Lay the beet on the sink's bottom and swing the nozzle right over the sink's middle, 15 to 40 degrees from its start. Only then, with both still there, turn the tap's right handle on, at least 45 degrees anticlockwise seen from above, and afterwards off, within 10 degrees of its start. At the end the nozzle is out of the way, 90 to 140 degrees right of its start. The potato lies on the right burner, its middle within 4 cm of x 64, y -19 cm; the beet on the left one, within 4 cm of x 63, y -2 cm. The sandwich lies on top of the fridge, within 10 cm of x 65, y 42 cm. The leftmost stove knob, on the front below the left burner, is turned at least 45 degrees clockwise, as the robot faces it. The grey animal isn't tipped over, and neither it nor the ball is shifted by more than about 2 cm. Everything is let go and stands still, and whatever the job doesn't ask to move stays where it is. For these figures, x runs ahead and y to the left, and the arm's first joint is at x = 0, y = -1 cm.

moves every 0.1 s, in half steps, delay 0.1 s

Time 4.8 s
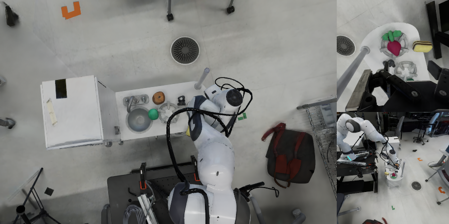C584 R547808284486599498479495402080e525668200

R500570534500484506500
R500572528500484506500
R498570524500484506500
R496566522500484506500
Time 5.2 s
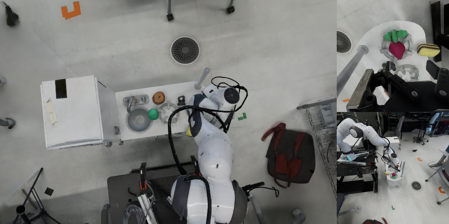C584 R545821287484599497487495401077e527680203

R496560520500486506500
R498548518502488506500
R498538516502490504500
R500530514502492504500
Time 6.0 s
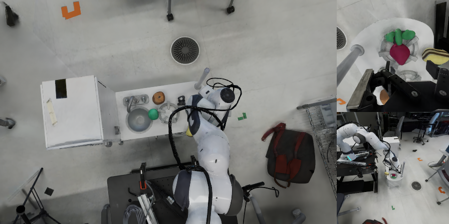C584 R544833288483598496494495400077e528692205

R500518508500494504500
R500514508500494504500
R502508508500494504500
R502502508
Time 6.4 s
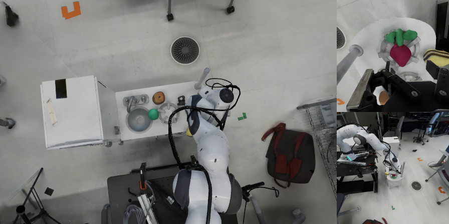C584 R543836288482598496495495400077e528694205

R504500508
R504498506
R502498506
R502498506
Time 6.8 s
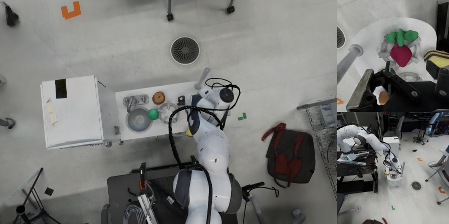C584 R543836288482598495496495400077e529695205

R502500504
hold
hold
hold
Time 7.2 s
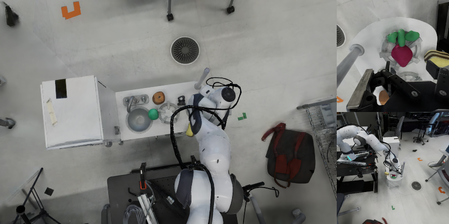C584 R544836289481598495497495400077e530696205

hold
hold
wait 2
R498524504
R496548508
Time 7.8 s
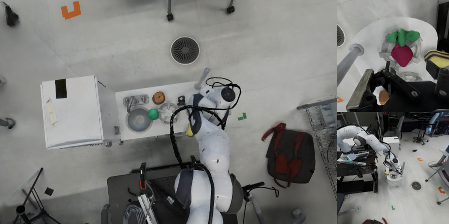C584 R544836289481598495497495400077e530698205

R492576508
R488596506
R490578506
R490572508
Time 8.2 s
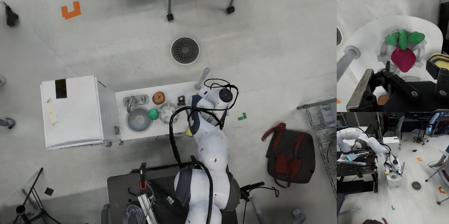C584 R542847288480598494498494400077e529706204

R492564512
R494544514
R496528512
R498512512502506498460
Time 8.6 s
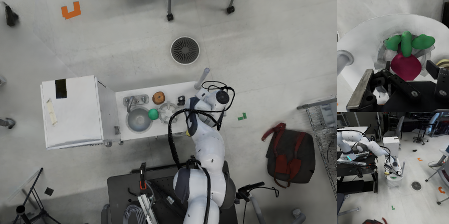C584 R541854288480598495499495400077e529714203

R498504510500506498460
R498500508500506498460
R498500506500504498460
R498502502500504498460
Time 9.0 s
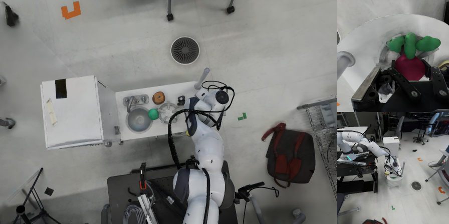C584 R541854290481598496498495400053e529716203

R498502500500502498460
R498502500500502498460
R500502500500500500460
hold
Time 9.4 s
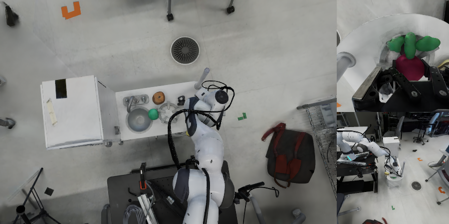C584 R541855290481598496496495400053e529716203

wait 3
R506476500
R510450502
R502408500500502500490
R494370496
R464378482498508502490
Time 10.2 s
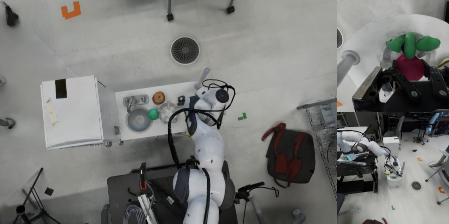C584 R542849292481598497496496400053e528711204

R432402468496510502490
R406432457494514504490
R424460454496510502490
R424474454496512502490
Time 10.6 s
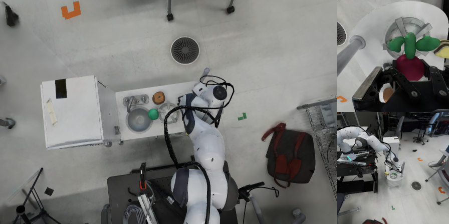C584 R531839292480598496492495400053e526699205

R424480456498514502490
R416480458498516504490
R434476466498512504490
R432474466498512504490
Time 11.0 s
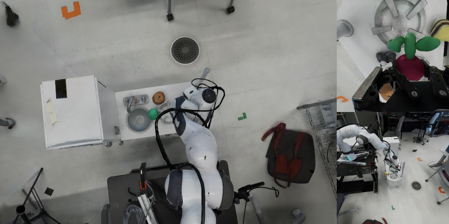C584 R521840289479598496488494401053e522695206

R428474468500514502490
R416474466500516502490
R434474468500512502490
R430476466498512502490
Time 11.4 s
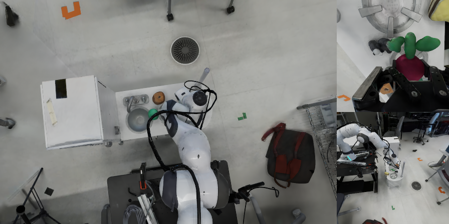C584 R508840287478597497482493402053e517692207

R428474466498514502490
R420476466498516502490
R438476470500512502490
R434476470500512502490
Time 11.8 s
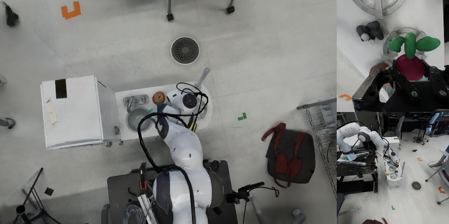C584 R498840285477597498478492403053e513691207

R432476468500514502490
R422476466498514502490
R440476470498512502490
R436476470500512500490
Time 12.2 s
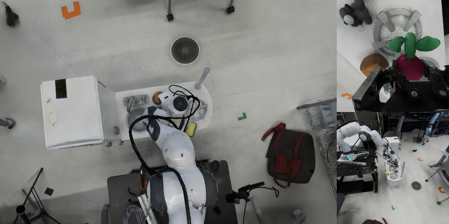C584 R485841282475597498472491404053e507690207

R432476470500514502490
R422476468500514502490
R442476470498512500490
R438476470498512500490
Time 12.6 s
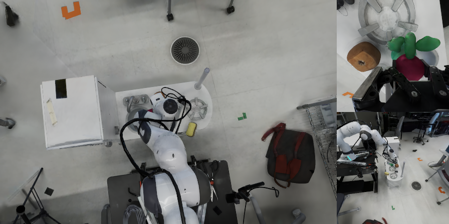C584 R473841280474596499468491406053e502690206

R434476472498514500490
R424478470500514502490
R444478474500512500490
R444486474500512500490
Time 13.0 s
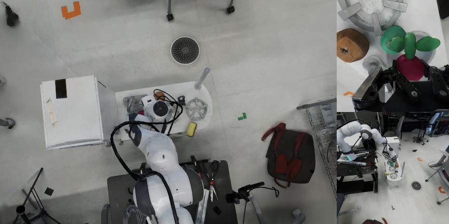C584 R463840278473596500464489407053e497690206

R450492476500512500490
R450496476500512500490
R454500478500510500490
R464500482500508500490
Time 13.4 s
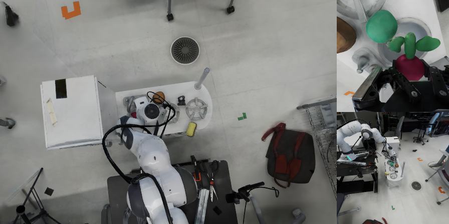C584 R453841276472596500459488409053e492690205

R476506488502508500490
R488510494502506500490
R494512498502506500490
R494514502
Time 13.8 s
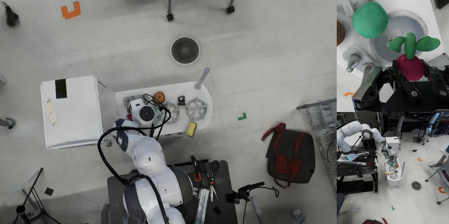C584 R449842274472596500458488410053e490691204

R492514504
R490514504
R490514504
R492508504
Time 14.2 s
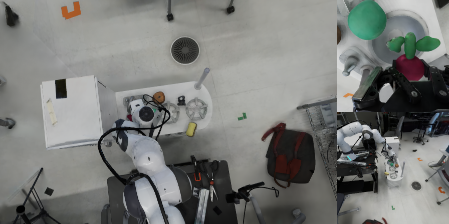C584 R448845273472596500458488410053e489694204

R496502504
R498498504
R500494504
R502494504
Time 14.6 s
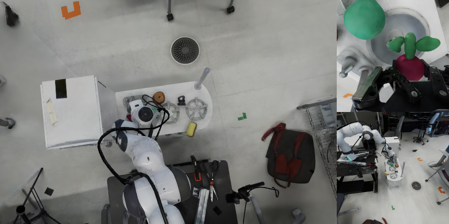C584 R447846274472596500457488410053e489696204

R502494504
R500494502
R500496498
R502496498
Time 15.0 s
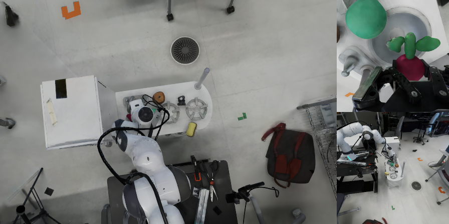C584 R447846274472596502456489411053e488696204

R502496496
R504496496
R506496496
R504496496
R504496496
R504496496
R504496496
R502496498
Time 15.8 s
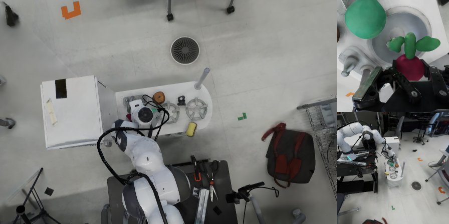C584 R447846274472596502456489411053e488696204

R502496498
hold
hold
hold
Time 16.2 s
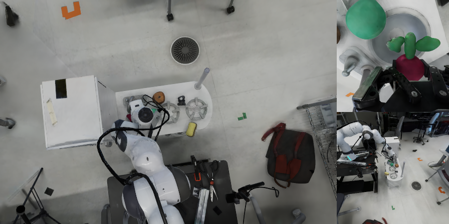C584 R447846274472596502456489411053e488695204

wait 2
R500526498
R498552498
R498580498
R498604502
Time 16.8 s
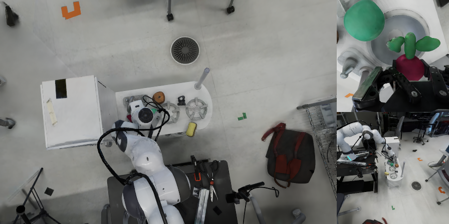C584 R448847273473596501456488411052e488696204

R494594512
R494598518
R492598522
R492592524
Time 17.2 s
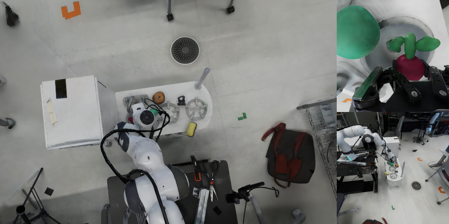C584 R448860271473596500456488411052e488707203

R492586522
R494564520
R494544518
R494528516500500502516
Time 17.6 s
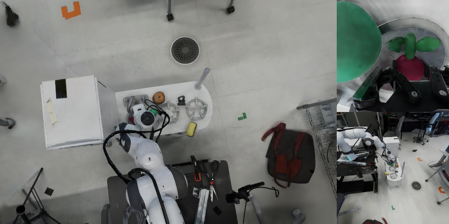C584 R448867272473596502456489411052e488716202

R496520514500500502516
R496518512500500500516
R498514514500502500511
R498508516
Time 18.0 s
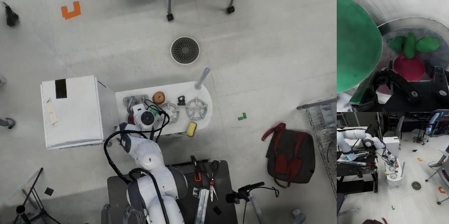C584 R448870271472596501457488410067e488719201

R498500516
R498496514
R498494508
R500494502
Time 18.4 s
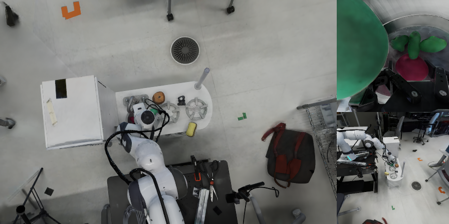C584 R447871273472596502456489411068e488722200

hold
R500498496
R500498496
R500474496
R502448496
R502404496
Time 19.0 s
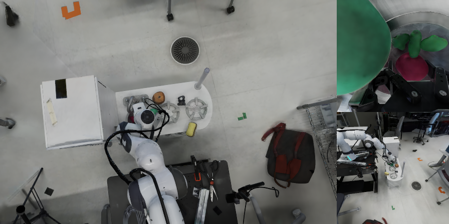C584 R447870274472596502456489411068e488719201

R502366496500504500500
R502346500496518502500
R502340500494532504500
R504356498492542504504
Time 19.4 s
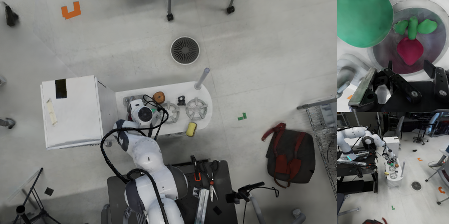C584 R445853279472596504450489414068e487707203

R504378496492548504500
R506408492492542502506
R508430490494536502500
R510456486496524500500
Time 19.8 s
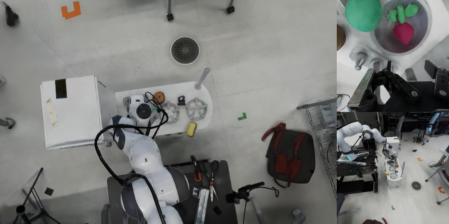C584 R444839282470595506435485425073e487694204

R510474484498514498500
R510484484500508498500
R508488484
R506488486
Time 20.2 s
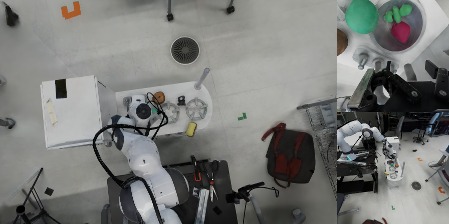C584 R445837281470595506430483430074e487690203

R506486488
R504486490
R504488492
R502492494
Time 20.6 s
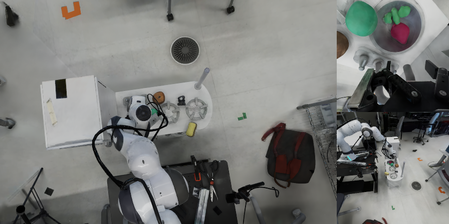C584 R445836280471595507429484432074e487689203

R502498498
hold
R500504502
R500504502
